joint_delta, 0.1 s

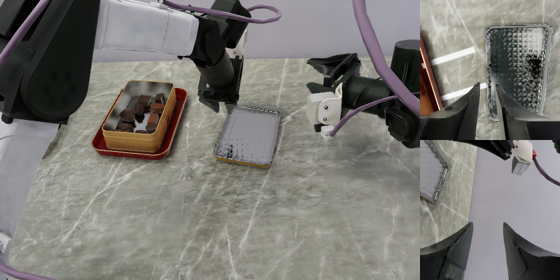R joints 4 101 36 51 -48 -99, 425 -170 154, 58 80 -16, 12 12 99, 45. L joints -36 131 104 -28 -10 -18, 457 -7 66, 56 -19 -81, -27 -96 4, 26. Camera -138 12 516, 73 2 -68, 0 -100 -2

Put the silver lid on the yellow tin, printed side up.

R504504510501499497499 L497500499488499499499
